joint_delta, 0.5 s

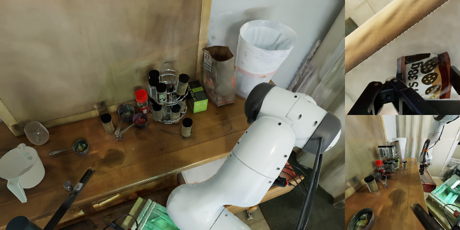R joints -12 42 -5 -132 -12 169 -16, 431 -135 -198, -11 -5 -99, -22 97 -2, 66. Camera -186 25 898, 56 28 -78, 46 -89 2

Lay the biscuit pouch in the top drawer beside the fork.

R520539487517498538515501
